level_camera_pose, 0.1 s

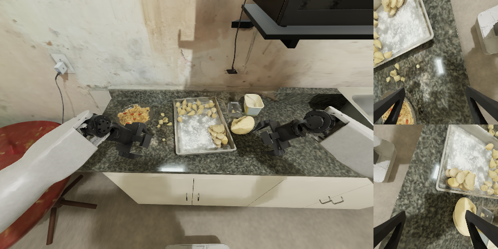R 288 518 333, -49 85 20, -28 -36 89, 89. L -181 519 326, 41 88 24, -25 36 -90, 89. Base. Head 0 50. Camera 691, -1 77 64, 100 1 0
R572629333451585520472464589089 L455630332541588524475536410089 B500500500 E500500

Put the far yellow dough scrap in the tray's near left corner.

R572629333451585520473463589089 B510498500 E500501
